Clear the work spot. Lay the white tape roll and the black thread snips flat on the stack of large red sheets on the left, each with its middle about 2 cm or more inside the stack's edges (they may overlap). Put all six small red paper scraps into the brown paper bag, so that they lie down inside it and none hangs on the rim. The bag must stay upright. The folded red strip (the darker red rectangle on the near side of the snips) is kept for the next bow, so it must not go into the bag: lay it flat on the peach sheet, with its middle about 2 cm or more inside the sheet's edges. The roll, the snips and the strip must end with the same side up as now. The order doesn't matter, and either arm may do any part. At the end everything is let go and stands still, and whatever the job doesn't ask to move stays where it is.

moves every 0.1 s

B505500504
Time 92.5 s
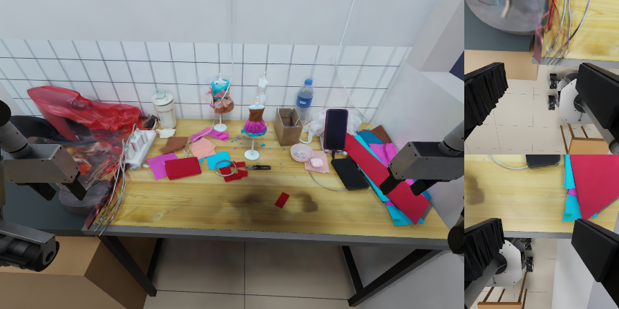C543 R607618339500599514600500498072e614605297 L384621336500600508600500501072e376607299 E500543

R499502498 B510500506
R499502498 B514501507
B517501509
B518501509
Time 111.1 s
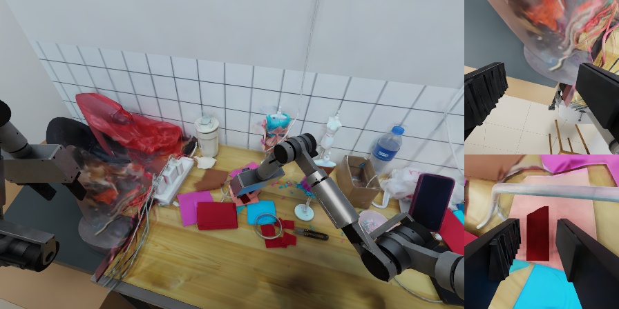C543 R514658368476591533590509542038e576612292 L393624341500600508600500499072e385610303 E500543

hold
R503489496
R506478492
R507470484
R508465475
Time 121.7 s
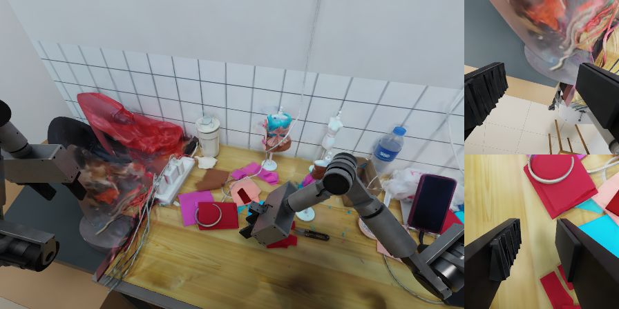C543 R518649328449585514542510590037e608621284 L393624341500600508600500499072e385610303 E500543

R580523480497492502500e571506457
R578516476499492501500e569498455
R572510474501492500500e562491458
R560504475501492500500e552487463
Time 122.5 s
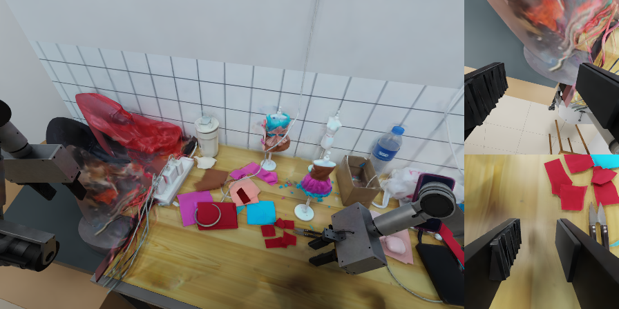C543 R558654312446584505523509597037e644616260 L393624341500600508600500499072e385610303 E500543

hold
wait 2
R507504519503501501500e503498503
R522511554508503502500e509493507
R528512559509504501500e510492509
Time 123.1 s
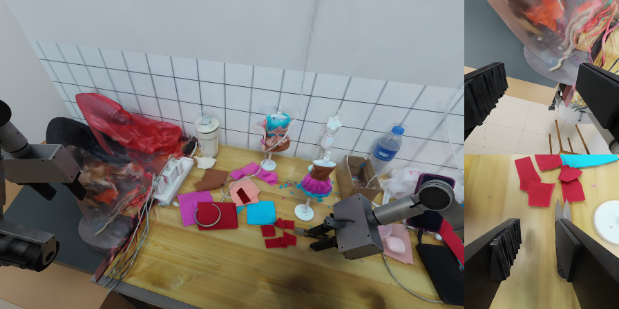C543 R564657326444582513525502597037e645615261 L393624341500600508600500499072e385610303 E500543

R515505528504503500500e505496505
R504501504
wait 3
R500500499
R501500499
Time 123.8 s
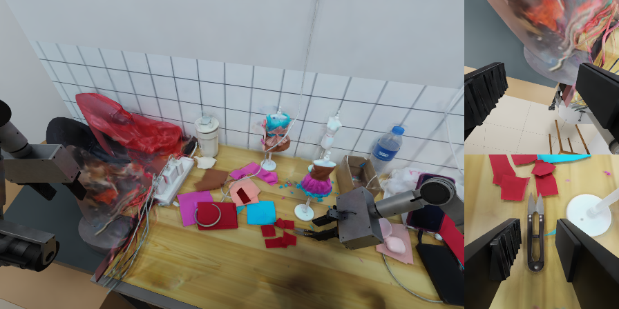C543 R567657331445582516527499596037e647614262 L393624341500600508600500499072e385610303 E500543

R502501498
R502501498
R502501498500499499500
R502501498
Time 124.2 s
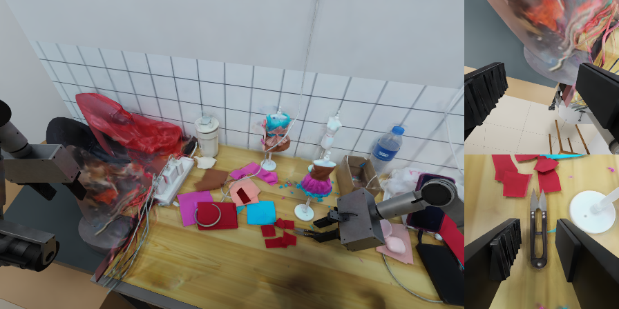C543 R567658330445582516527500596037e647614261 L393624341500600508600500499072e385610303 E500543

R501500498
R501500498
hold
R501502499
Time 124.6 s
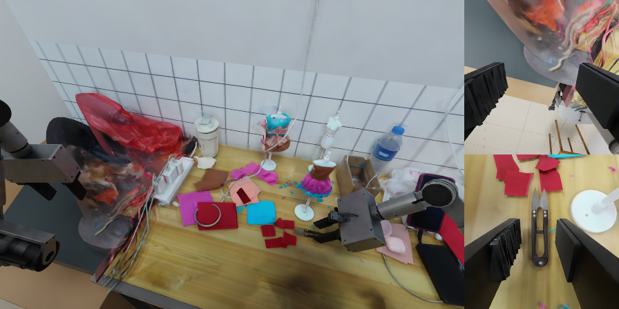C543 R568658329445582516527499596037e647614261 L393624341500600508600500499072e385610303 E500543

R501502500
R501502500
R500502500
R500502499
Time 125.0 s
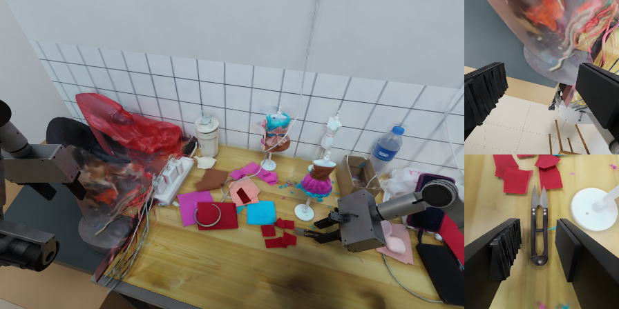C543 R568658330445582516527499596037e648614260 L393624341500600508600500499072e385610303 E500543

R500502499
R500503500
R500503500
R500502499
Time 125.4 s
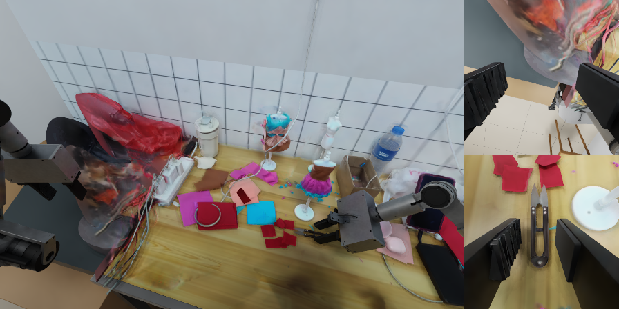C543 R568659330445582516527499596037e647614260 L393624341500600508600500499072e385610303 E500543

R501502500
hold
R500502500
R500502499
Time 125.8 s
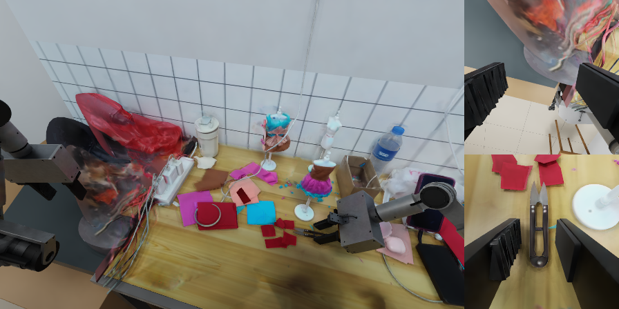C543 R568660330445582516527499596037e647614260 L393624341500600508600500499072e385610303 E500543

R500502499
R500502500
R500502500
R500502499
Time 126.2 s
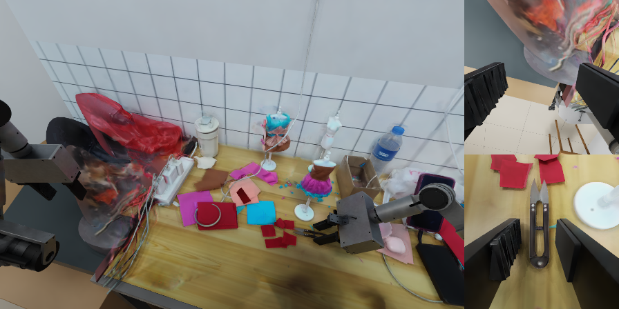C543 R568661330445582516526499596037e647614260 L393624341500600508600500499072e385610303 E500543

R500502499
R501502500
R501502500
R500502500
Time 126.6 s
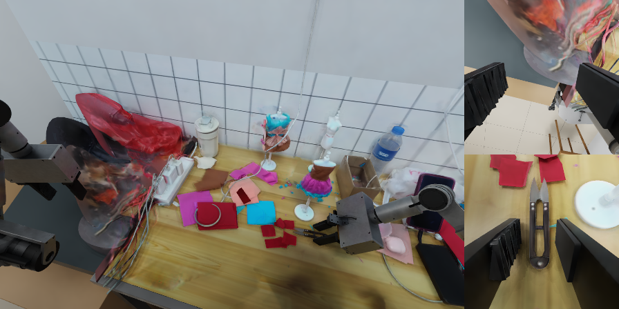C543 R568662330445582516527499596037e647614259 L393624341500600508600500499072e385610303 E500543

R500500500
R500500500
R500500500
R501499499
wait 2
R500501500
R500501500500500500464
R500501500500500500464
R501501500500500500484
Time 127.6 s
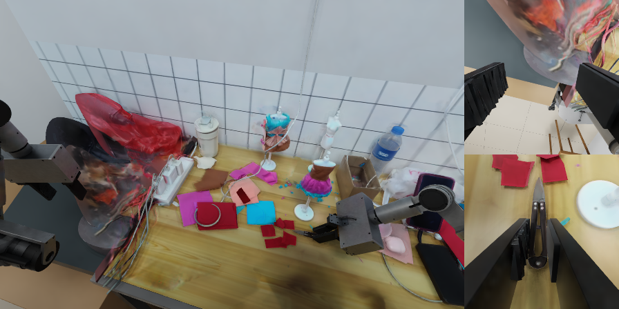C543 R568662329445582515526500596017e647614259 L393624341500600508600500499072e385610303 E500543

R500499499500500500484
R500500500500500500484
R500490497
R501479493
R489471482
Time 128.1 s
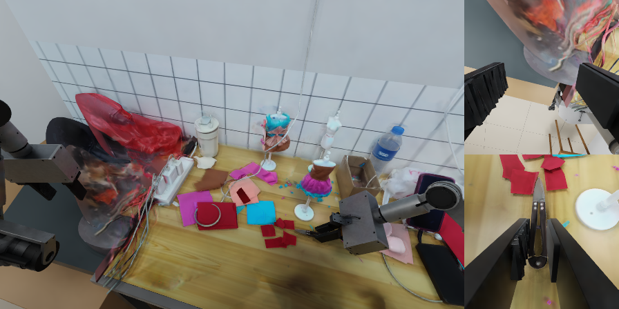C543 R567656326445582516527499596017e648614260 L393624341500600508600500499072e385610303 E500543

R477467471
R465467479
R456468491
R452466502
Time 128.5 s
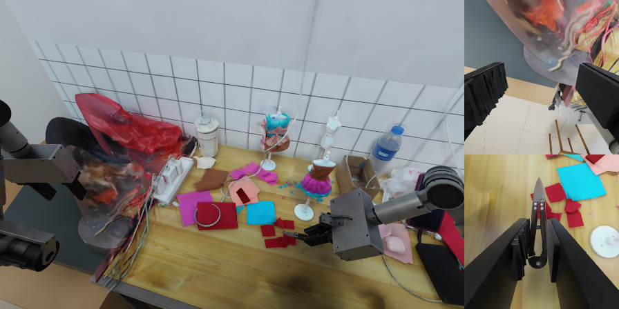C543 R552642319445582515527500596017e639616269 L393624341500600508600500499072e385610303 E500543

R452466510
R451466512
R451466511
R471479507
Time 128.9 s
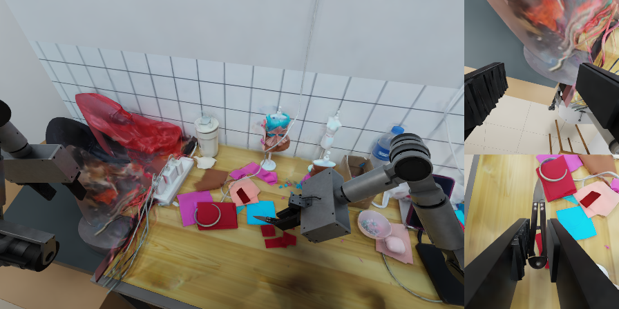C543 R532629323445582515527500596017e620617289 L393624341500600508600500499072e385610303 E500543

R492493502
hold
hold
hold
R496503504499503500490e497500501
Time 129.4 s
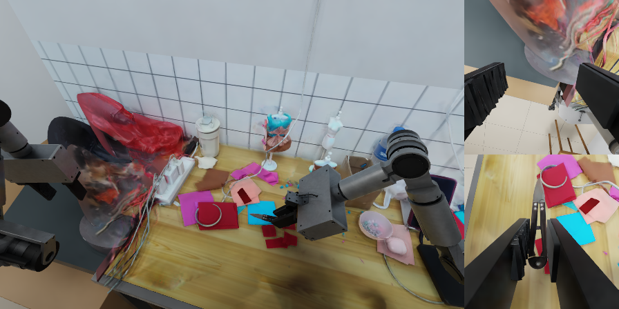C543 R532628324445582516528500596017e618616290 L393624341500600508600500499072e385610303 E500543

R485511512497509500490e489502502
R473520520495516500490e479503502
R464528525495520500490e472503503
R460534528497522499490e468503503
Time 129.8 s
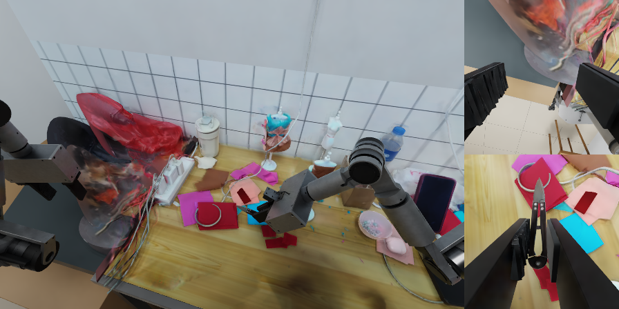C543 R520639334450583525552506585017e609617291 L393624341500600508600500499072e385610303 E500543

R460536527499522498490e466501503
R462533523502520498490e467500502
R467527519505516498490e471499500
R475519514506511499490e478499500
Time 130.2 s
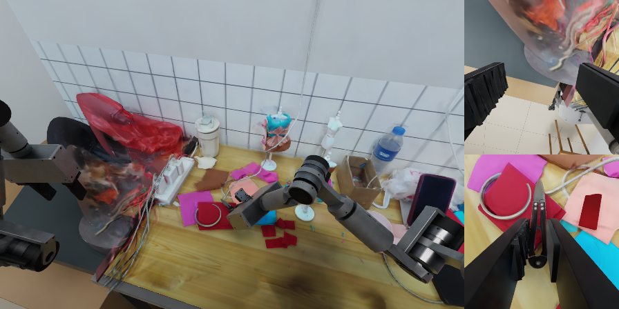C543 R505652345462583541575501567017e596617292 L393624341500600508600500499072e385610303 E500543

R485511508504506500490e487499500
R494504502e495500500
hold
hold
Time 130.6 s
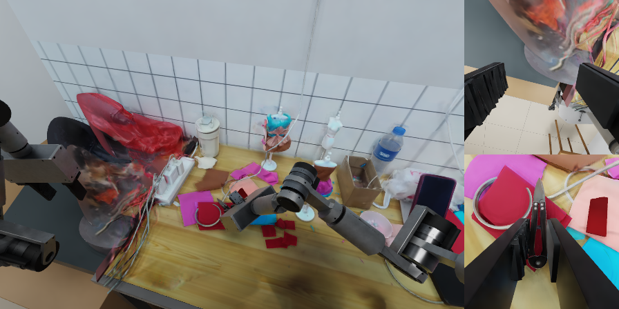C543 R503654346463582544577500564017e594617292 L393624341500600508600500499072e385610303 E500543

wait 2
R500505500
R500512500
R500513500500499499490
R500507499500499499514
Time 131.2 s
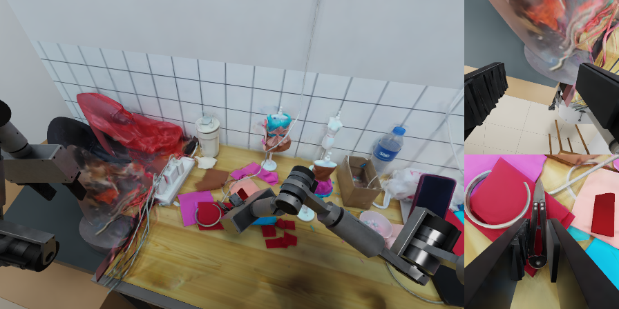C543 R502657347463582544577499564022e594618291 L393624341500600508600500499072e385610303 E500543

R500501500500500500513
hold
hold
hold
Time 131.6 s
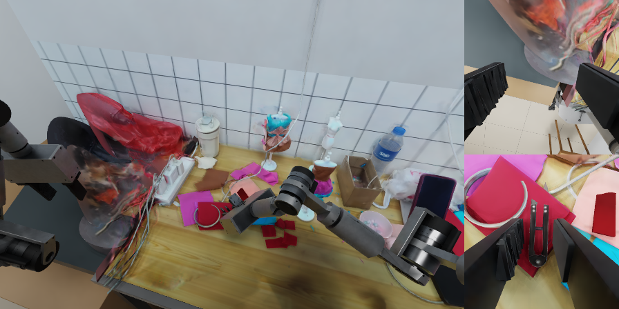C543 R502657347463582544577499564031e594618292 L393624341500600508600500499072e385610303 E500543

hold
R501489500
R500478500
R510469494
R522464488
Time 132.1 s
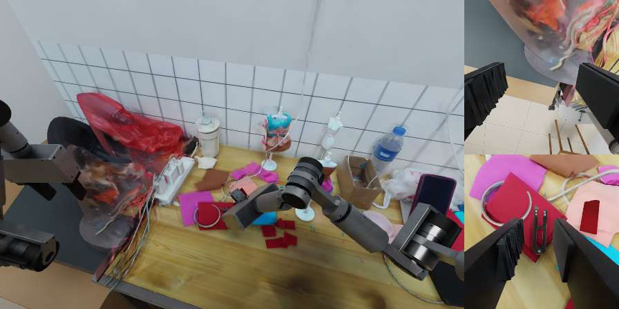C543 R505647344463582544576499565031e595617293 L393624341500600508600500499072e385610303 E500543

R532466485500500501530e515503497
R538468481500500500530e519504495
R522483489500500500505
R504496498
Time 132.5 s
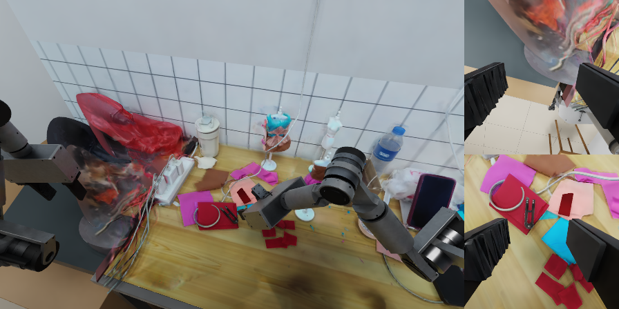C543 R517637338463582544576500564061e600617293 L393624341500600508600500499072e385610303 E500543

hold
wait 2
R501501500e500500500
R502503501500498498500e501499501
R504506501501494494500e500498503
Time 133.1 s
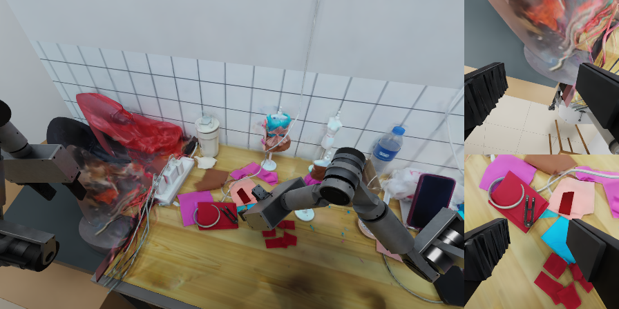C543 R517638338464583543574498567061e601617293 L393624341500600508600500499072e385610303 E500543

R507509501501492492500e502498504
R509511501501490491500e503498504
R511513502501488489500e503497505
R513515502500486488500e503496506
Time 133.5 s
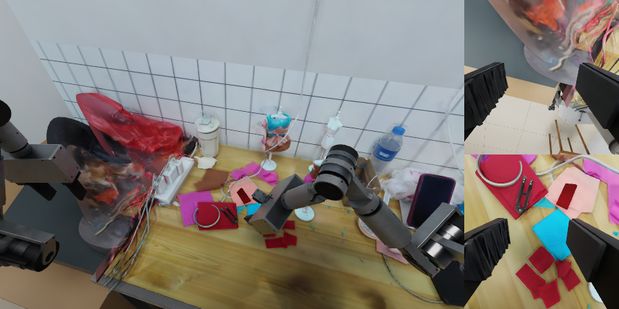C543 R521643339470587538560486579061e601616295 L393624341500600508600500499072e385610303 E500543

R515515502500484487500e504496507
R517515502500483486500e504495508
R518515502499482486500e504495508
R519515502498481487500e505495508
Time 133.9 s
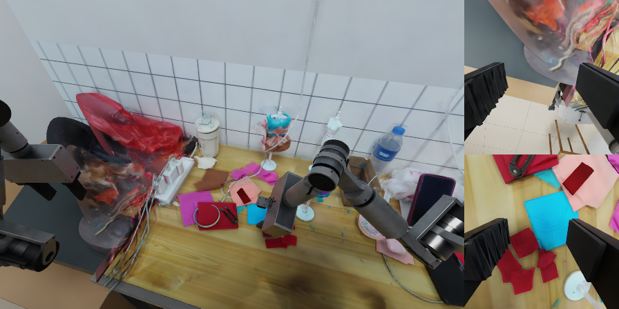C543 R529650339480593530532477592060e603614298 L393624341500600508600500499072e385610303 E500543

R520514502497480487500e505494508
R521513502497480487500e504494508
R520512501497481488500e504494508
R521511501496481489500e504494508
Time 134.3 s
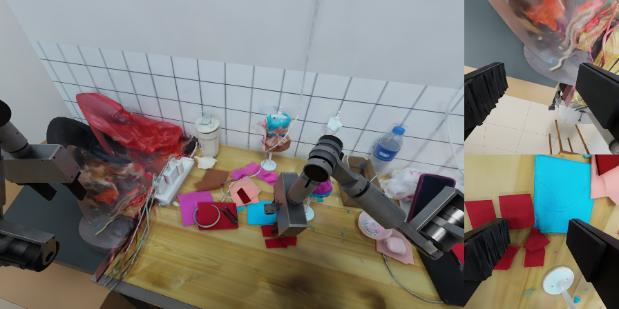C543 R538656339491597520497479598060e605611301 L393624341500600508600500499072e385610303 E500543

R521509501495481490500e504494507
R520507501495482491500e503494507
R518506501495484492500e503494507
R516505501495486493500e503494506
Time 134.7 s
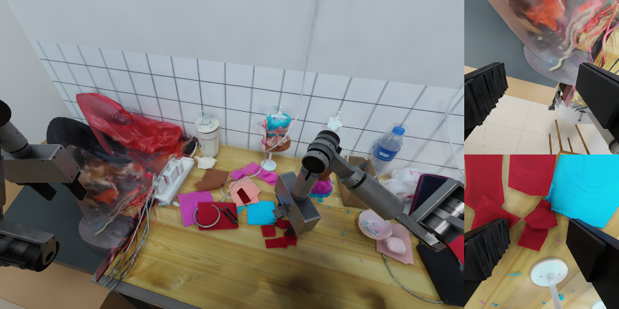C543 R546659339500599511468489594060e607609304 L393624341500600508600500499072e385610303 E500543

R515504501495487494500e503495505
R513503500495489496500e503496504
R510502500496491497500e503497503
R507501500498493498500e502498502
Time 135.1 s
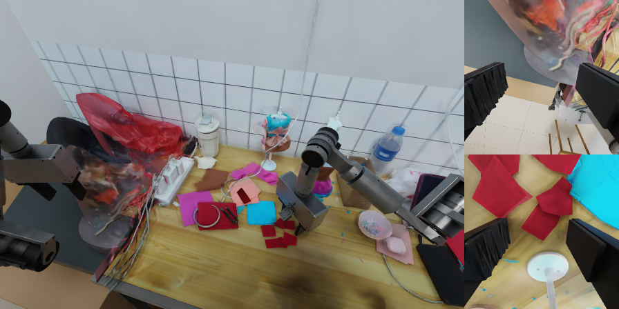C543 R551660339505600505453498588060e608607306 L393624341500600508600500499072e385610303 E500543

R504501500499497499500e501499501
R502501500e500500500
hold
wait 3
R500501501
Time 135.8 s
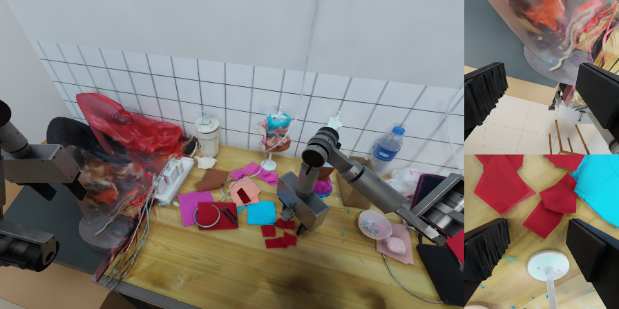C543 R552661339505600504451499587060e608607306 L393624341500600508600500499072e385610303 E500543

R500502501
R499502501
R499502501
R499502501e494505494
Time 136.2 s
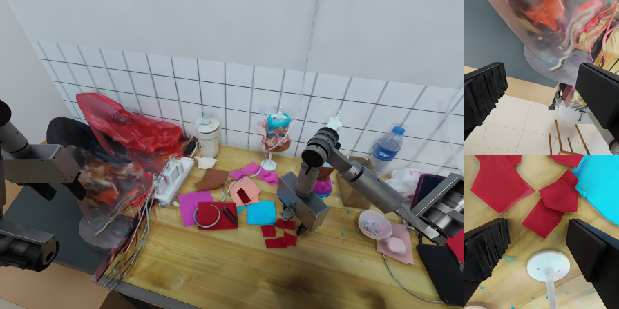C543 R552661339506600504451499587060e608607306 L393624341500600508600500499072e385610303 E500543

R499502501e493506493
R499502500
R500502501500499500500
R500503500
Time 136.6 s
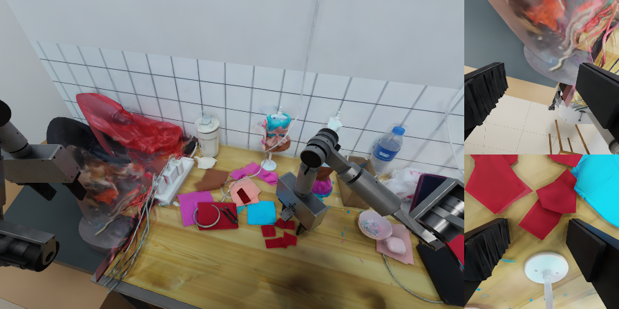C543 R552662340506600504450499587060e606609304 L393624341500600508600500499072e385610303 E500543

R500503500
Re495504495
R500502500e494505494
R499503499
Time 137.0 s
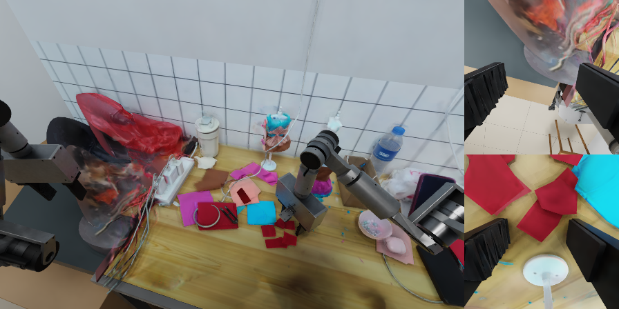C543 R552663340506600505450499587060e605610303 L393624341500600508600500499072e385610303 E500543

R500502500
R500502500
R500502500
R500500500
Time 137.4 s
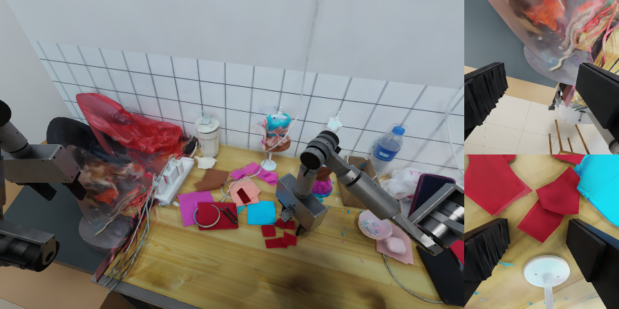C543 R552663340506600504450499587060e605610303 L393624341500600508600500499072e385610303 E500543

R500500500
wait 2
R500501500
R500502500
R500501500500500500495
R500501500500500500495
R500501500500500500494
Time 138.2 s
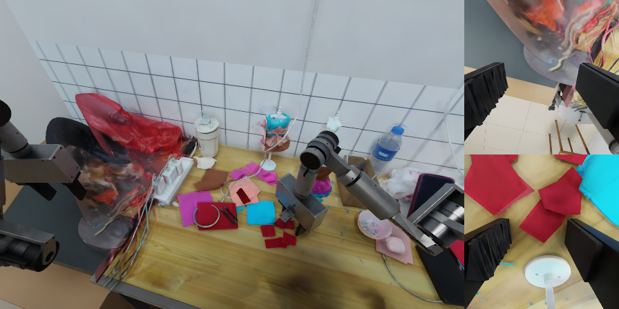C543 R552663339505600504450499586056e605610303 L393624341500600508600500499072e385610303 E500543

R500501500500500500495
R500501501500500500494
R500501501500500500495
R502503499500500499494
